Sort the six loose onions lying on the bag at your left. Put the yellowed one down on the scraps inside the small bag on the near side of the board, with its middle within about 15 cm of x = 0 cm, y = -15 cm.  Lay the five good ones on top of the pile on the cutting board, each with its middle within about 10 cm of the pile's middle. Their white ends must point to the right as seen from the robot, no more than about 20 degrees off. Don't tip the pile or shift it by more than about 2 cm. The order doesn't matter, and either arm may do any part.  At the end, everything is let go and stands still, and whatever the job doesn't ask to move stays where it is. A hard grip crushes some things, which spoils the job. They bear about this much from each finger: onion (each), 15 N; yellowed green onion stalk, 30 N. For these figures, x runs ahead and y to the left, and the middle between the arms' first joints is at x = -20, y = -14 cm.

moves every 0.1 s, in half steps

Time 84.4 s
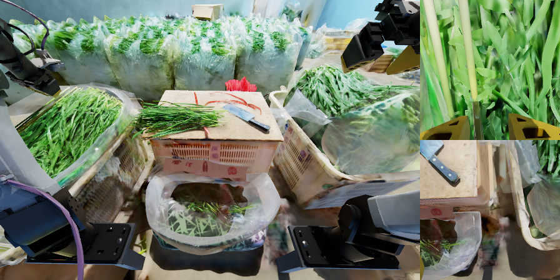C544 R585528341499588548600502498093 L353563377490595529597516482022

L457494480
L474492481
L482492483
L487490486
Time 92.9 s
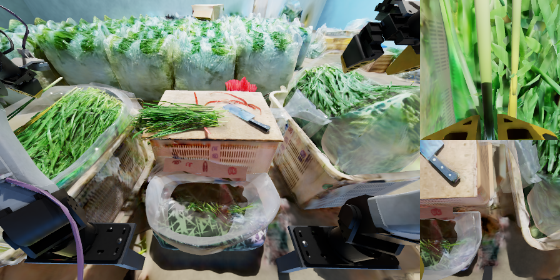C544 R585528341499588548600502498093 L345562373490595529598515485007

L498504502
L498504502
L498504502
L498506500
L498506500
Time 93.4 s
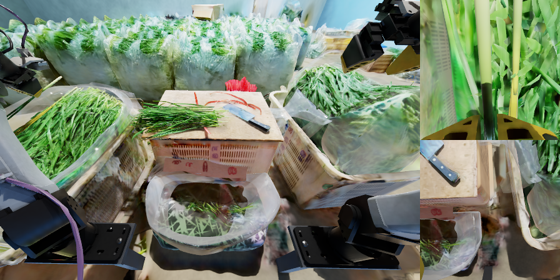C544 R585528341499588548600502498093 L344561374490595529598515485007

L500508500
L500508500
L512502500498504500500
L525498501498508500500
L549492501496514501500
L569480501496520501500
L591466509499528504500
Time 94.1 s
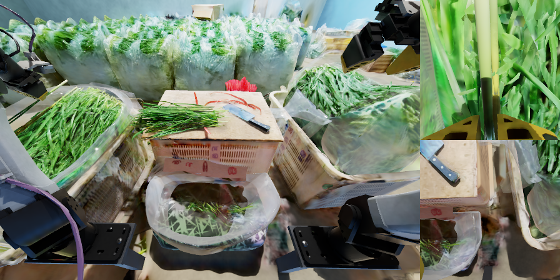C544 R585528341499588548600502498093 L350563373493596525598512481007

L600462513501534506500
L600468509501534506500
L593480508499534506500
L591488509497534507500
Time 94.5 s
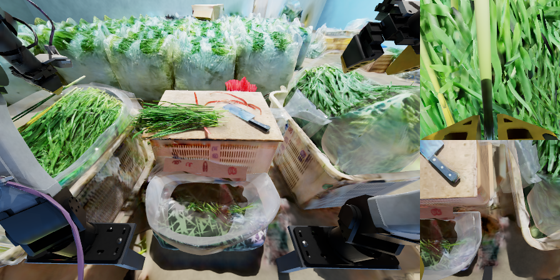C544 R585528341499588548600502498093 L366559374496597524594512467007

L588490513500536508500
L591492515500536508500
L591492515502536508500
L589492515502536510500
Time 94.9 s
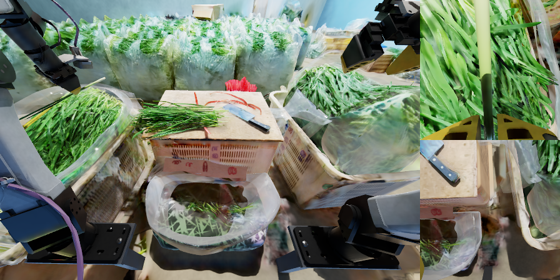C544 R585528341499588548600502498093 L381559375499598521587511451007

L587494516504536509500
L587496518504538509500
L585498518504538509500
L587500520504538509500
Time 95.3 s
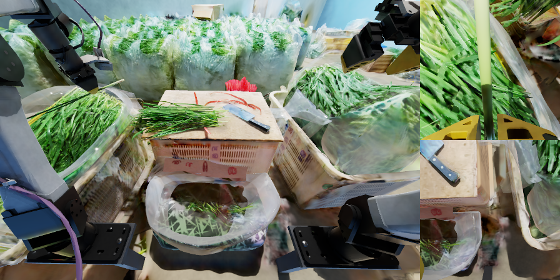C544 R585528341499588548600502498093 L396560377501598519577512437007

L587502518503538507500
L587502516505536507500
L587504516505536507500
L587506516506536509500
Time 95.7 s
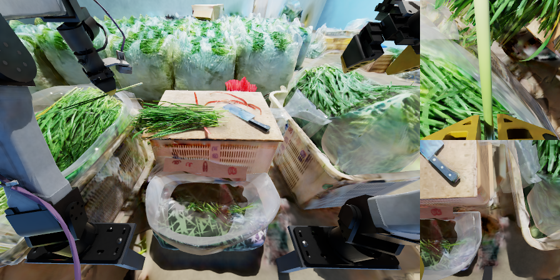C544 R585528341499588548600502498093 L410562379502599517565512425007

L587506518506538509500
L587508518505538507500
L587514518503538507500
L585520518503536507500
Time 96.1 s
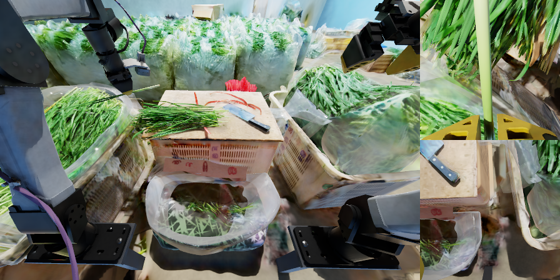C544 R585528341499588548600502498093 L424562380502598517550514415007

L586528522503536507500
L586536524501536506500
L587544526499536506500
L587552530499536504500
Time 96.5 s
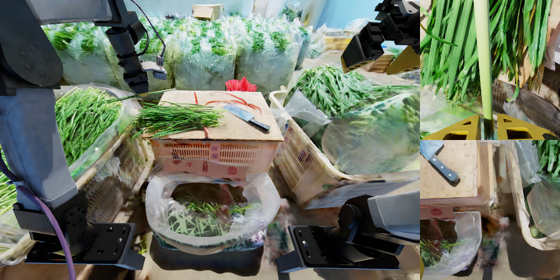C544 R585528341499588548600502498093 L438565381503599516535514408007

L588550532503536504500
L588546532504534501500
L588546534504534501500
L590550533504534501500
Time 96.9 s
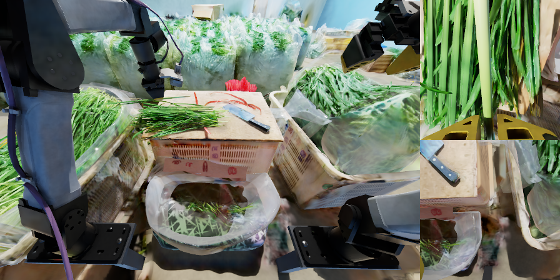C544 R585528341499588548600502498093 L451570383505599515521514403007

L588556532504534501500
L585562528504534501500
L579562527504532499500
L560550527504524499500
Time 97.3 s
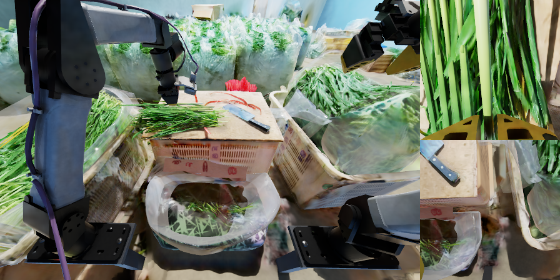C544 R585528341499588548600502498093 L462577385506599515507514401007

L552548525504518499500
L545544524504512499500
L545546520504510499500
L540544517504508499500
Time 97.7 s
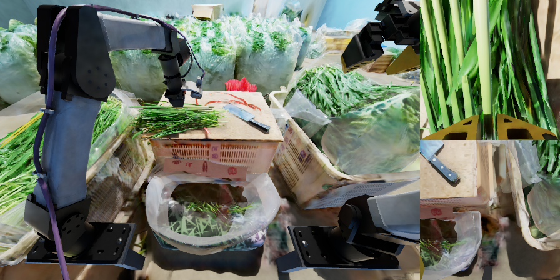C544 R585528341499588548600502498093 L468581387507599515503515401007

L534542516502506500500
L527542515
L525546513
L525544511
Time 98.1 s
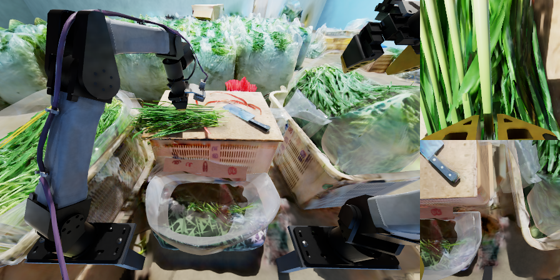C544 R585528341499588548600502498093 L470583387507599515502515401007

L523536512
L523536512
L522540510
L520540508
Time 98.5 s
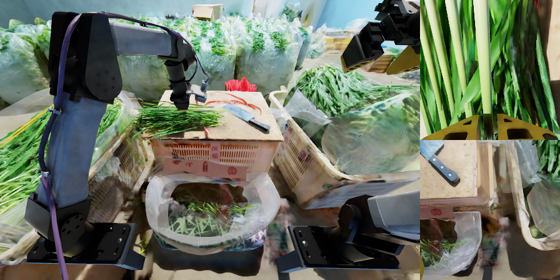C544 R585528341499588548600502498093 L471584388507598516501516401007

L518538507
L515534505
L513534506
L513534504498502500515
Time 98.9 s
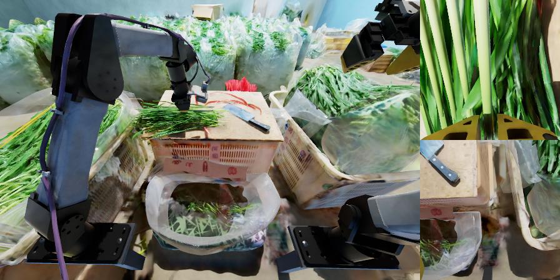C544 R585528341499588548600502498093 L472586389507598516501516401010

L511530502498502500515
L506520501500500500509
L502510500
L500506498
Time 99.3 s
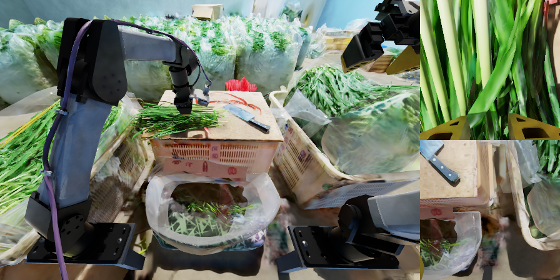C544 R585528341499588548600502498093 L473589389507598516501516401021

hold
hold
L497502496
hold
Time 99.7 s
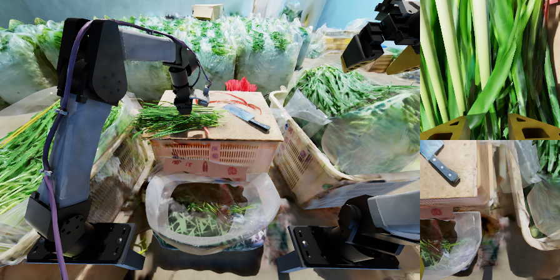C544 R585528341499588548600502498093 L473589389507598516501516401021

hold
hold
L500496500
L500496500
L500496500
L500496500
L500496500
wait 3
L493478497
L484458493
L453430489500490498500
L421402483501480496500
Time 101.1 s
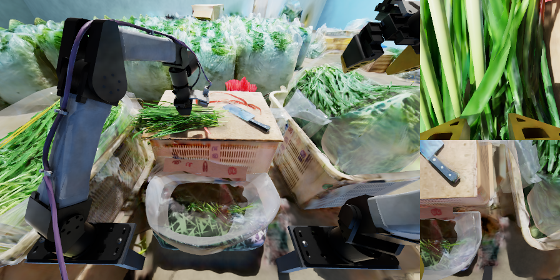C544 R585528341499588548600502498093 L472589388507599515502515401021

L404390480503472495500
L392392478505466493500
L397412473501466494500
L404440468495466495500
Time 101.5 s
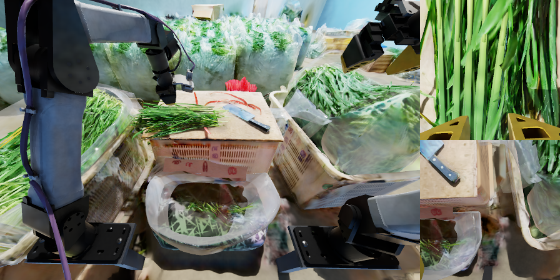C544 R585528341499588548600502498093 L457575388506598521518519404021

L408454467495466493500
L408456465495466493500
L406452465498464492500
L408444469500464490500
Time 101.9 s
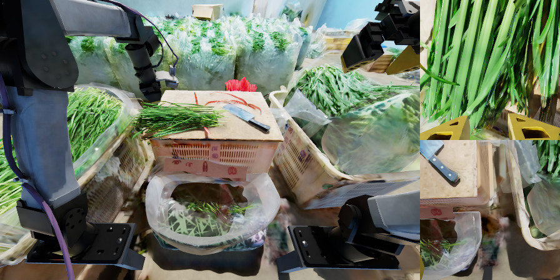C544 R585528341499588548600502498093 L442572386504598520535517408021

L411448471500464490500
L411452471502464489500
L412458468500464490500
L416460466500464488500
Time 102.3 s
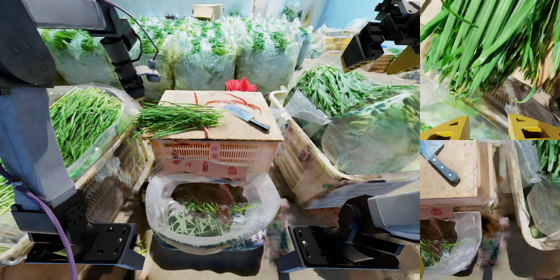C544 R585528341499588548600502498093 L427568384501598521552518417021

L417458471504464487500
L417460469504464487500
L419462469504466487500
L419464471504466487500
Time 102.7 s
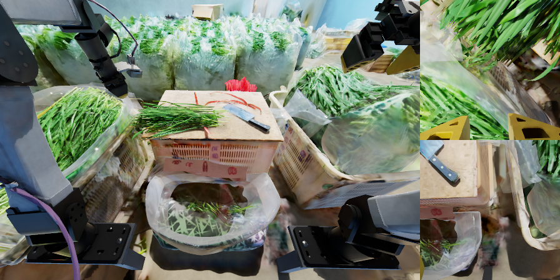C544 R585528341499588548600502498093 L412566383499597523568518428021

L419466471504466487500
L421466471506466489500
L420464475508466488500
L420462477508466488500
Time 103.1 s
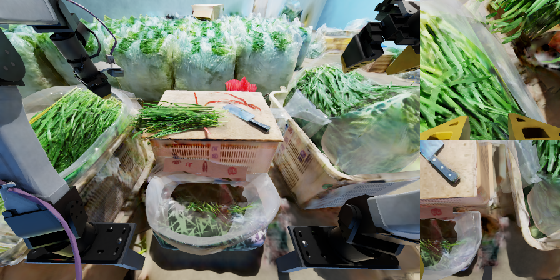C544 R585528341499588548600502498093 L397565380496597523580516442021

L421460481510466490500
L420460485510466490500
L420466487510468490500
L418474489510468490500
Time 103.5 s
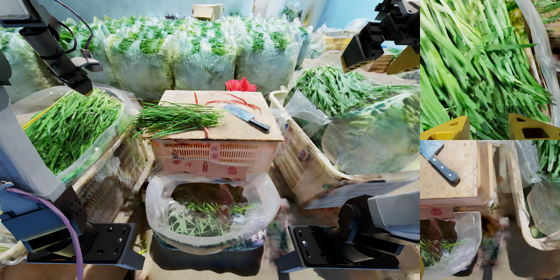C544 R585528341499588548600502498093 L383561378492596527589519459021

L418488489506468489500
L417500492504468489500
L417508494504470489500
L421510493504476489500
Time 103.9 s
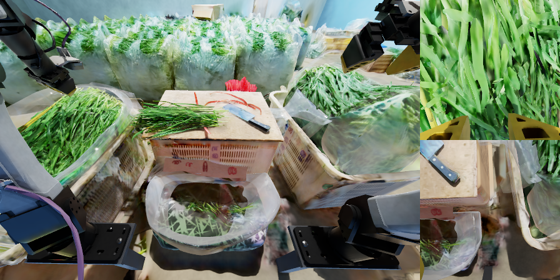C544 R585528341499588548600502498093 L368561376489596527595519474021

L430506495504482489500
L440504497504488491500
L455504499504492491500
L467504496502494489500
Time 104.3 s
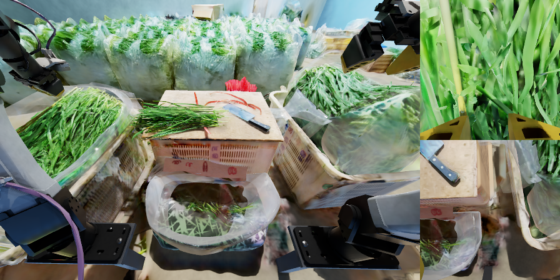C544 R585528341499588548600502498093 L358562376487595528597519482021

L479502498502498489500
L481502498502500491500
L485504495500502492500
L483504495500502492500
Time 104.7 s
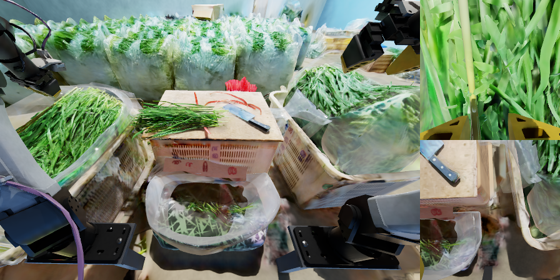C544 R585528341499588548600502498093 L355563376487595528597518485021

L481506496502502491500
L481506496500504492500
L483506495500504492500
L487504498501506494500
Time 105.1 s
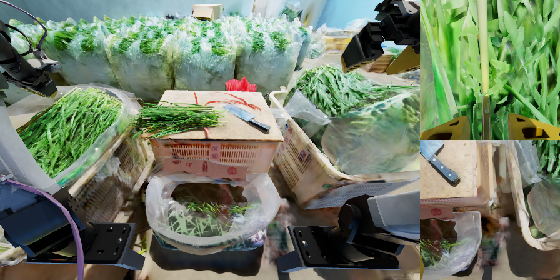C544 R585528341499588548600502498093 L352564376487595528597518486021

L495504495501506494500
L497502494501506494500
L499502496503506493500
L499502496503506493500
L499502496500504492500
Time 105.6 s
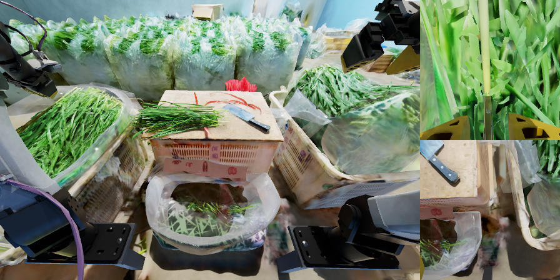C544 R585528341499588548600502498093 L351564376487595528597517485021

L499502494500504492500
L497502494501504494500
L501502496
hold
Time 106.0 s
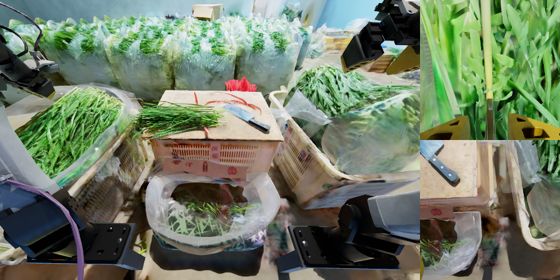C544 R585528341499588548600502498093 L351564375490595528598515484021

L505500503
hold
hold
hold
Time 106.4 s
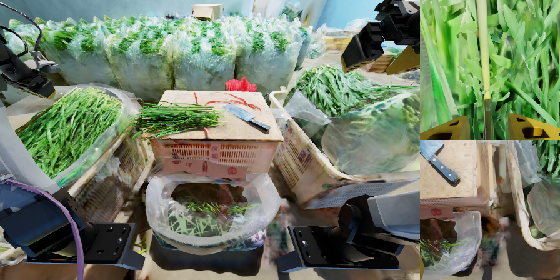C544 R585528341499588548600502498093 L351564375491595528598514483021

hold
L499514506498498498500
L498526511495498497500
L498534511495496495500
L499530506495496497500
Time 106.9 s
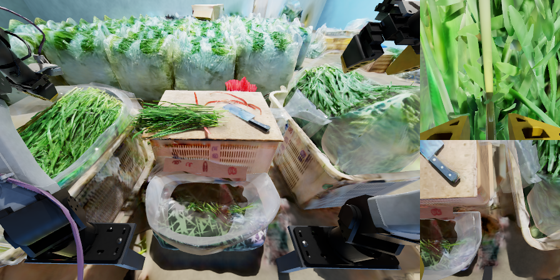C544 R585528341499588548600502498093 L350568377492596527598512483021

L500522502495496497500
L498516502
L497520505497496496500
L497520505
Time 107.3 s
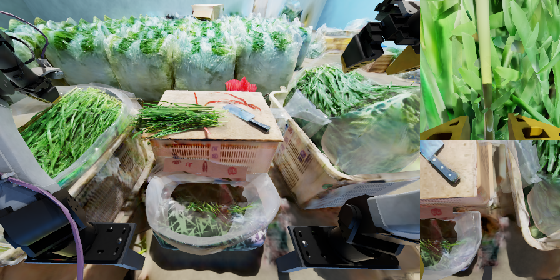C544 R585528341499588548600502498093 L350570377494597525598511483021

L497518505498496498500
L499516504
L499514504498496498500
L499512504
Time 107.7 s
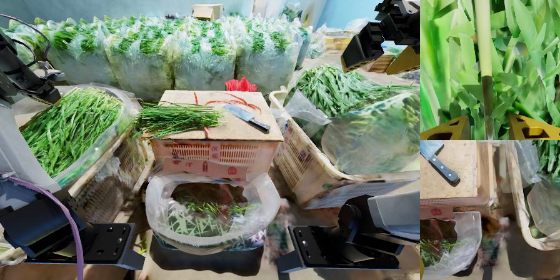C544 R585528341499588548600502498093 L350572377494597524598510483021

L499510504
L500508502
L500508500
L500508500
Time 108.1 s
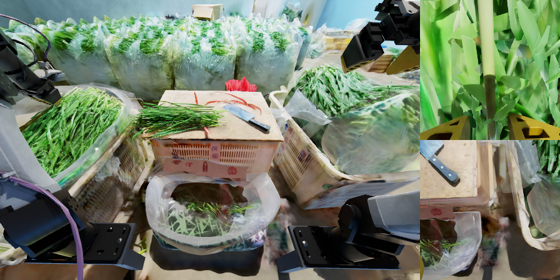C544 R585528341499588548600502498093 L349572377494597524598510483021

L500508500
L500508500
L500508500
L500508500
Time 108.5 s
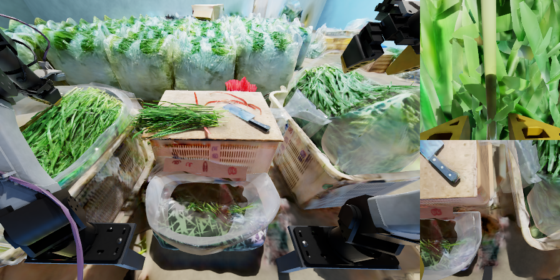C544 R585528341499588548600502498093 L349572378494597524598510485021

L500508500
L500508500
L500508500
L500508500
L500504500498500500486
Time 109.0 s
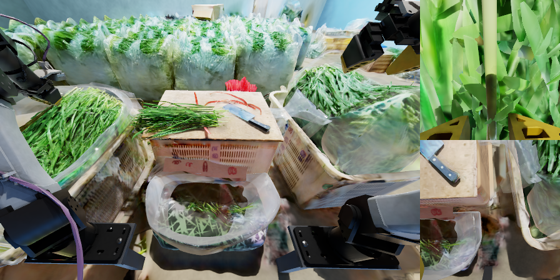C544 R585528341499588548600502498093 L349572378494597524598510485018

L502502498498500500486
L502502498500500500493
L502502498
L504502497
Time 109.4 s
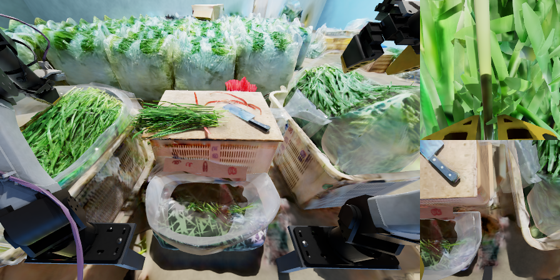C544 R585528341499588548600502498093 L349572378494597524598510485007

L503504495
L505498495
L507492493
L508474488503500504500
L510454488507500507500
L511442486509500506500
L511430484510500508500
L508426488512500510500
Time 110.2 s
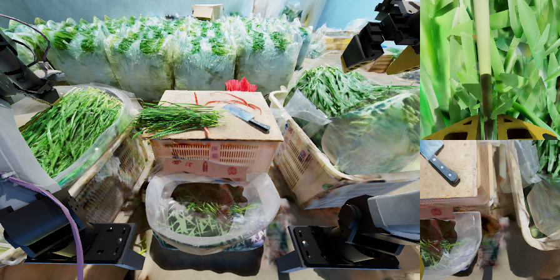C544 R585528341499588548600502498093 L350572377494597524598510485007

L510422488512500510500
L508422488512502510500
L506422491513502512500
L506422491512502510500
L506424491512500510500
L506422491513502512500
